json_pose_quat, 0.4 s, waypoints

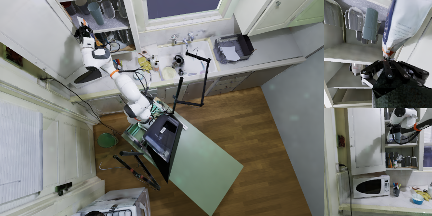R 588 -147 843, 85 -53 8, 53 82 -20, 8. Camera -373 123 1689, 18 -21 -96, -76 -65 0
{"arm": {"position": [0.588, -0.147, 0.843], "rotation": [0.683, 0.120, 0.667, -0.271], "gripper": 0.008}}

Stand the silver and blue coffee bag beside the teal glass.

{"arm": {"position": [0.660, -0.196, 0.840], "rotation": [0.718, 0.111, 0.629, -0.277], "gripper": 0.000}}
